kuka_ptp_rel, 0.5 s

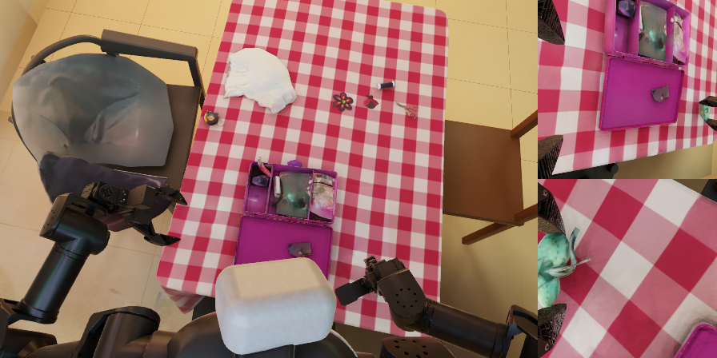R joints -34 -77 84 -139 46 43 70, 243 -319 22, 10 -18 -98, 87 50 0, 73. L joints 16 54 13 -121 9 20 -83, 319 242 164, 0 -71 -71, -100 0 0, 92. Camera 72 6 1233, 35 2 -94, 10 -99 2

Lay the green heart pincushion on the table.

R: PTP_REL {A1 0.26, A2 0.78, A3 0.15, A4 1.02, A5 -0.01, A6 0.05, A7 -0.52}
R: GRIP(92.0)
